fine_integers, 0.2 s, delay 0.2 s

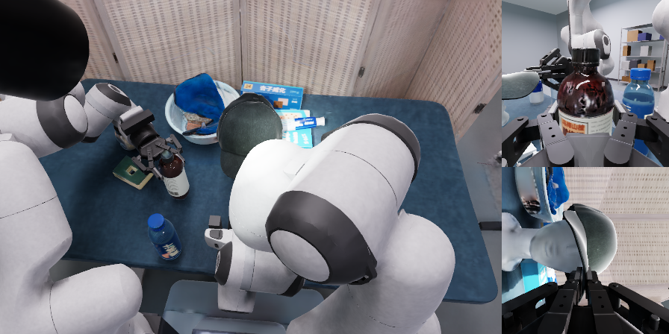R 383 -32 191, 100 -1 1, -1 0 100, 5. L 413 183 169, -72 -70 0, -70 72 0, 60. Camera -100 -71 996, 54 4 -84, 7 -100 0
38283,-3171,19065,12046,11936,12147,490,41336,18255,16908,6017,-14873,6059,5984

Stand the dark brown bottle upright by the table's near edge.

38412,-3056,16342,11880,11732,12269,3,41317,18266,16915,6017,-14872,6058,2025
